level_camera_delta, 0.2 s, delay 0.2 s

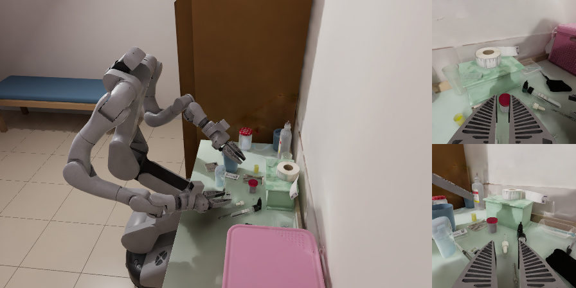R 42 1030 1077, 83 32 46, 49 -1 -87, 46. L 122 958 1264, 71 55 -45, -53 0 -85, 25. Camera 1122, 0 56 83, 100 0 0

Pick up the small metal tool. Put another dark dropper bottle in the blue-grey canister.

R496512488501503500501 L517504451500501500508
